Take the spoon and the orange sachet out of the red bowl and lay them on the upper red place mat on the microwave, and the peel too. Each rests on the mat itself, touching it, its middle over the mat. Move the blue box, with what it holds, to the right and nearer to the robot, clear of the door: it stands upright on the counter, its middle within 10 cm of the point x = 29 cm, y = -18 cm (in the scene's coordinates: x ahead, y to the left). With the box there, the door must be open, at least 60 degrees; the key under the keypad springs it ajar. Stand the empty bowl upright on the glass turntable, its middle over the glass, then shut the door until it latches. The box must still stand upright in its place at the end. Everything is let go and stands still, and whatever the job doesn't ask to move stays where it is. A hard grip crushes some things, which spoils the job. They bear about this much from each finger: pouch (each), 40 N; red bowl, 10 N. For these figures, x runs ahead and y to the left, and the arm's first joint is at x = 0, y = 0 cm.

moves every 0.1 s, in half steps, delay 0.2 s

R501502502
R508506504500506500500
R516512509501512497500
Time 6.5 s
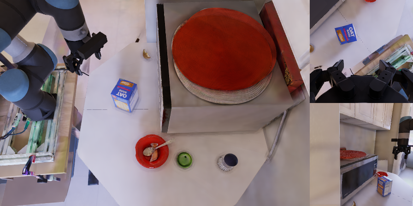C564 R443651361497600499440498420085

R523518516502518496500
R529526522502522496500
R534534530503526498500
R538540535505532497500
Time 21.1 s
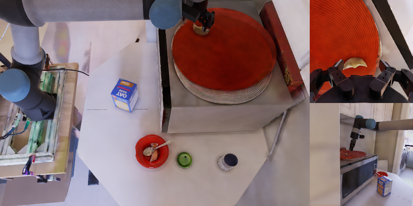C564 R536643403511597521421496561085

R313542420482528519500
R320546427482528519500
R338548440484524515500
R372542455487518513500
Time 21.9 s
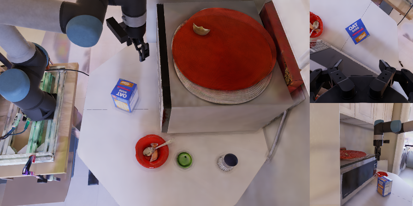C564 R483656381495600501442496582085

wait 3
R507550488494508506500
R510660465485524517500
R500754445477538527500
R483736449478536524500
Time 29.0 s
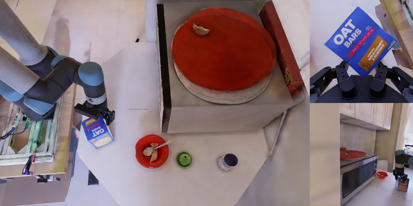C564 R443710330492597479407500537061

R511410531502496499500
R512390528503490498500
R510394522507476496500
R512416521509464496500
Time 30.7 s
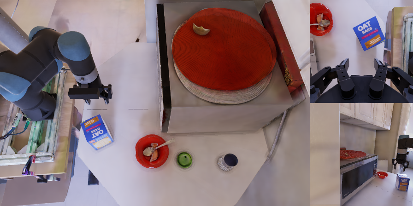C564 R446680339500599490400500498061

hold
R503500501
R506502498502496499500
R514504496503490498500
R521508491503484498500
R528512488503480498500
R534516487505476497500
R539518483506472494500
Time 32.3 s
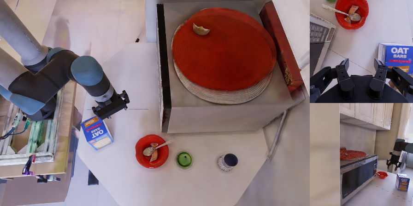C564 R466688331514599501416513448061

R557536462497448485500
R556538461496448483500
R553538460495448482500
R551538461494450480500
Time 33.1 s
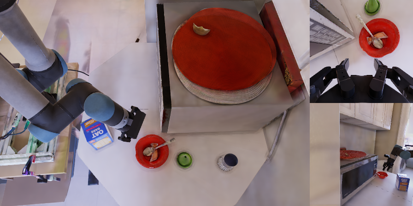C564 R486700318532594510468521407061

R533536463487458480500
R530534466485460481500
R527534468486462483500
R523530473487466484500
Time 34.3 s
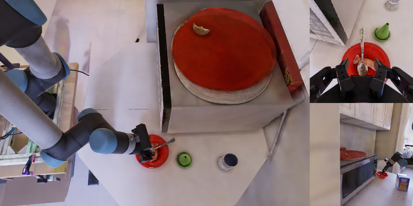C564 R499714304550585516530501404061

R497506499
R497506499
R497504499
hold
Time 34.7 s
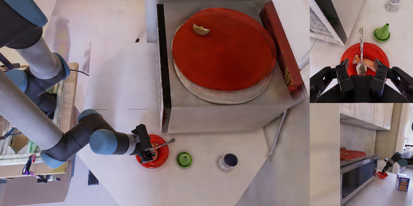C564 R499714304550585517531500405061

hold
hold
R504510502500500500460
R509518503500502500460
R512522504500502500460
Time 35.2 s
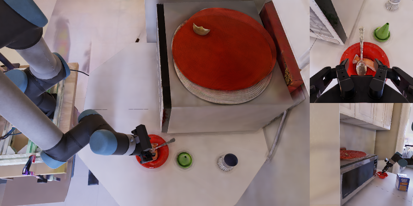C564 R499714303550585517531500405060

R511518502500500500475
R511516502500500500490
R511514502
R511512502
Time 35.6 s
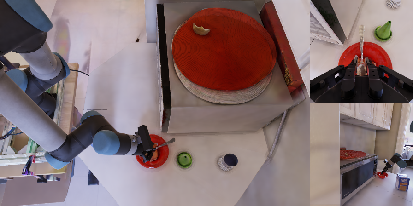C564 R501718304550585517531500405019

R510510501
R510510501
R510508501
R509506499
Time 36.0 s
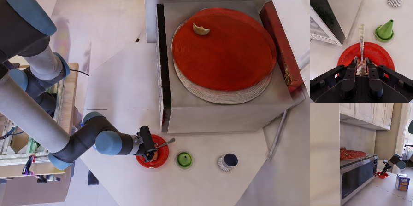C564 R502720305550585517530501405019

R507506500
R507506500
R507506500
R507504500
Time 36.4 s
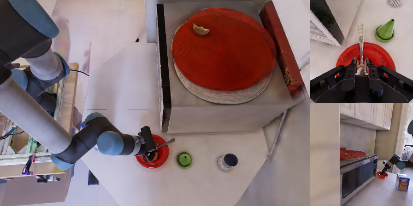C564 R503722305550585517531501405019

R507504500
R506504501
R506504498
R504504499
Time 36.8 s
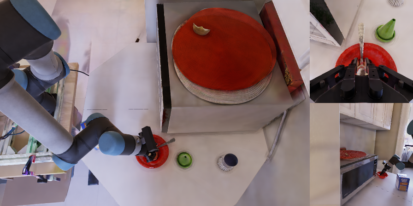C564 R504723305550585517531501405019

R504504499
R506504501
R506504501
R506504501
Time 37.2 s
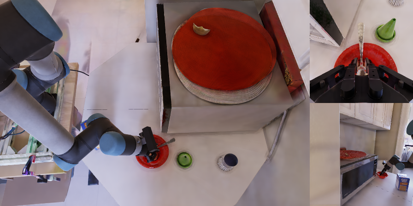C564 R504724305550585517531500405019

R504504499
R504504499
R504502499
R504500499
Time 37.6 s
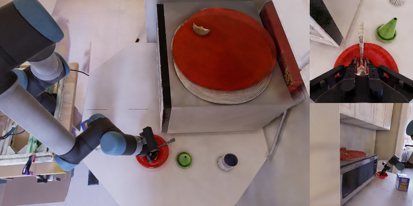C564 R505725305550585517531501405019

R504498499
R504498499
hold
hold
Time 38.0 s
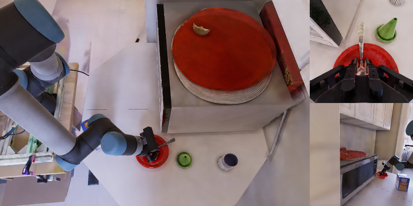C564 R505725305550585517531500405019

R500500500500500500481
R500500500500500500481
R500500500500500500482
R500500500500500500493
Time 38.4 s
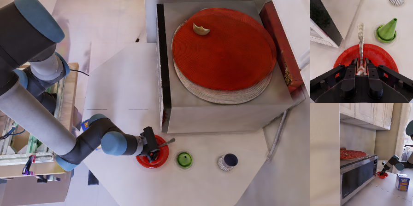C564 R505725305550585516531500405013

R500500500500500500492
R500500500500500500492
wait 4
R493474497
R488446496
R481404493
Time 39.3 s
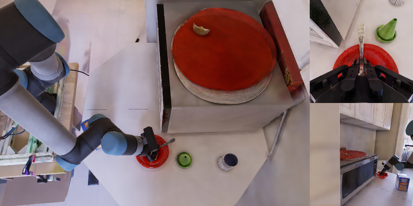C564 R505724305550585516531500405008

R479382494
R482366495
R488364496
R492364496498504501493
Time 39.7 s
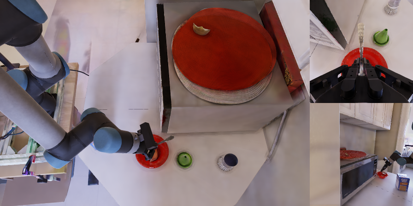C564 R502708304550585517530501405008

R492362496498508504493
R495364496499516510493
R497362499501522512493
R509366513501528516493
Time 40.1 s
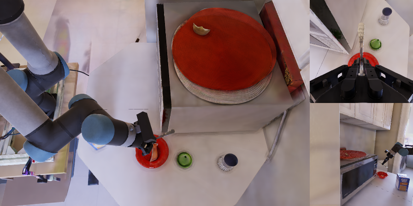C564 R501684304549586515527501404008

R520370527499532517493
R540388553499532520493
R552402568499532520492
R562416583500530519492
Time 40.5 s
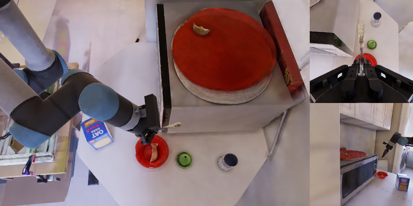C564 R503662307541591507510504401008

R564422585499530517492
R565426587499530517492
R565428587500530519492
R566428586500530519492
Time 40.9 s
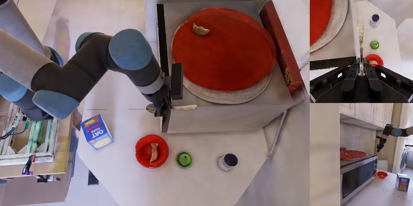C564 R514646321531595500490503401008

R564428585500528519492
R554440570500524514492
R543452558501520512492
R523476531502512506492
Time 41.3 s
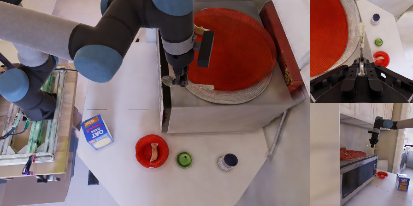C564 R525635335520598496473501404008

R509490513
hold
hold
hold
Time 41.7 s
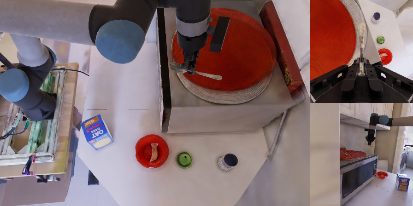C564 R530629342515599495465500406008

R535540539
R599616617
R622650655
R578600607
R523530535
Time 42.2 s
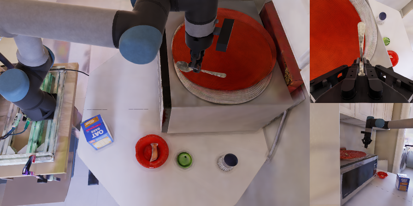C564 R540640353515599495465500406008

hold
hold
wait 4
R500498500500500500526
R500498500500500500526
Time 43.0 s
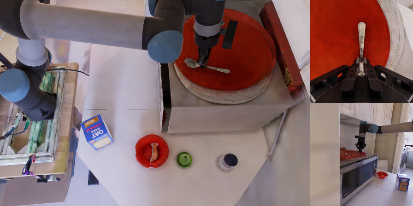C564 R547649362515599495465500406008

R500496500500500500526
R500496500500500500515
R496474498
R494454494
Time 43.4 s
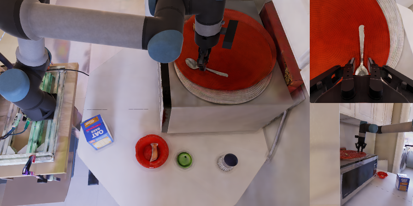C564 R547648362515599495465500406033

R476432468501510502500
R458426444501520502500
R442424423503530501500
R441426422503532501500
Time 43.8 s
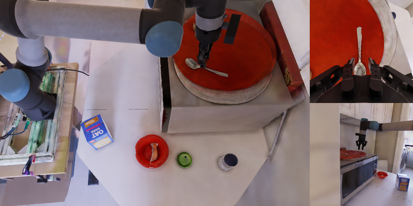C564 R545641359514599495462500408034

R439428418504534502500
R439430418504534502500
R438428417504534502500
R439428418504532502500
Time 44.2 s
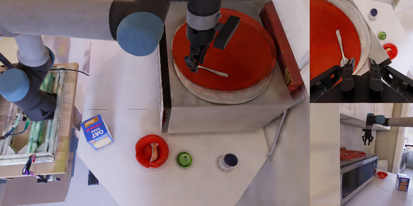C564 R534628345511599494444501417034

R438428421504532502500
R439432423503532501500
R450442435503528501500
R457452447503522501500
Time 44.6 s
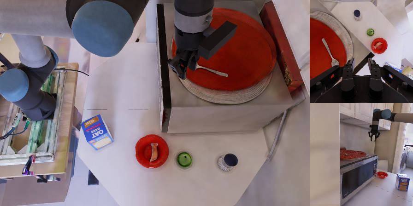C564 R523616330508599494428502430034

R477472472503512501500
R488486489
R498496501
hold
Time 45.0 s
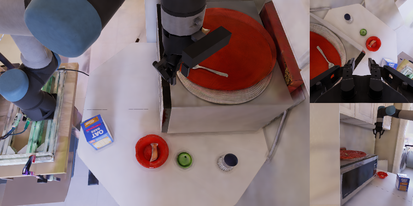C564 R517609322507600495420503440034

hold
R502508496
R512540482500508500500
R525588465501518502500
R533640449504528502500
R531682439505534504500
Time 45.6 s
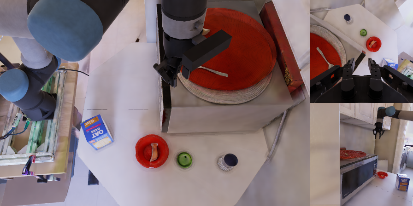C564 R518612320507600495419503442034

R521716434505538504500
R503740436505542504500
R481750443505546504500
R460750454505546504500
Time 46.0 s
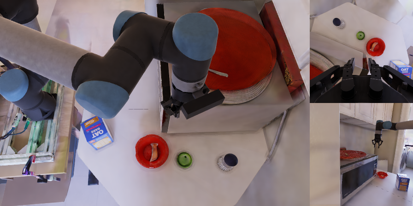C564 R523644310505600496408503461034

R440740468506546506500
R426720482506542506500
R419692494506538506500
R423656503505532504500
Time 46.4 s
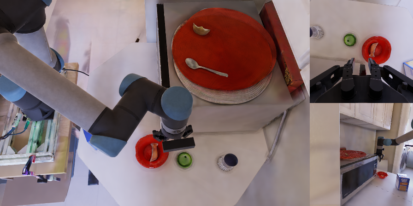C564 R516687302502600498401502489034

R435618507504524502500
R457574507501516502500
R479536504501508502500
R492516503
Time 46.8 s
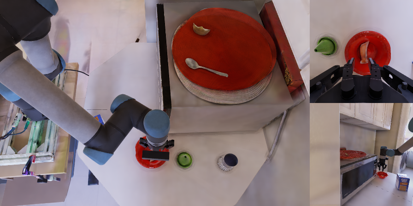C564 R504712302501600500400501508034

R495510503
R497508502
R495508503
R497508502
R497506502
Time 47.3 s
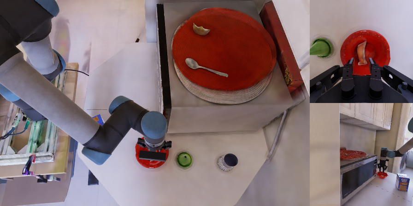C564 R502715302501600500401501510034

hold
hold
hold
hold
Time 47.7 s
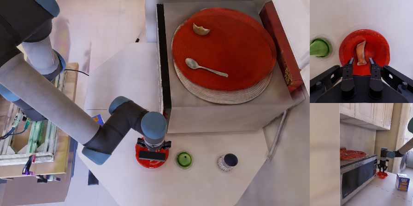C564 R502716302500600500401500510034

R502532496
R502590492500496500500
R500616493
R498576497
R497524499
hold
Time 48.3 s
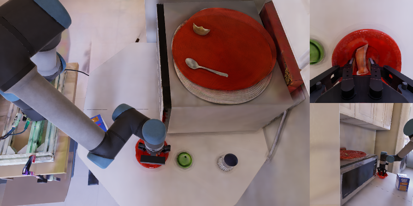C564 R502729301500600500400500509034

hold
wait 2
R500498500500500500466
R500498500500500500466
R500498500500500500467
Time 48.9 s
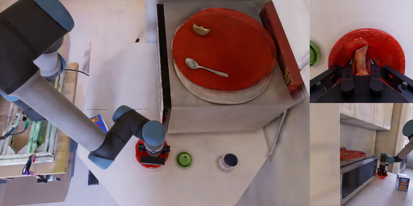C564 R502731301500600500400500509034

R500500500500500500481
R500500500500500500480
R500498500500500500480
hold
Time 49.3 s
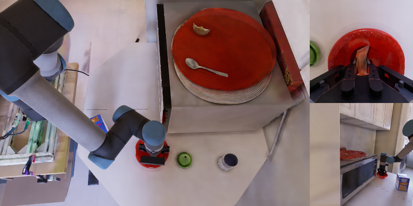C564 R502731301500600500400500509020

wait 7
R502474499
R502448499
R502408499
R502390499499498498490
R503374498499492498490
R503374498499488498490
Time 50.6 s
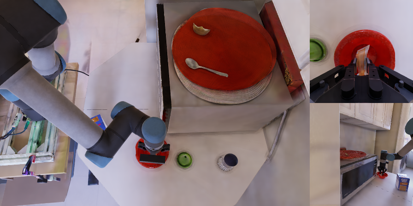C564 R502720301500600500400500508020

R503372498499484496490
R503372498499484496490
R503372498499484496490
R503372498498484497490
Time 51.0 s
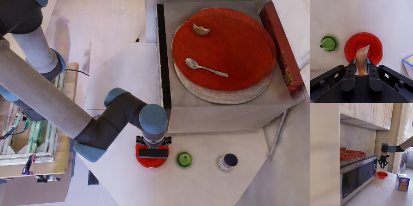C564 R502701301501600500400500502020

R505372504499484496490
R507372507499482496490
R513378527499482496490
R520384544498480494490
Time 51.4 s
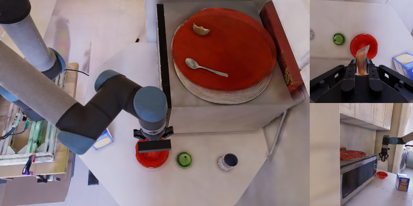C564 R502675302503600500400503491020

R530400571498482494490
R536412584499482496490
R540424596498484497490
R541426598499482496490
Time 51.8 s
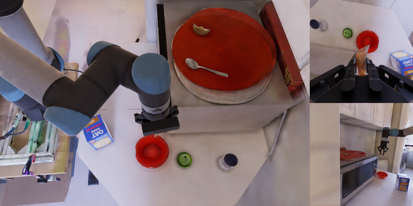C564 R505656310506600500402506479020

R539428599499484496490
R541428598499482496490
R541430598498484497490
R541434598501484497490
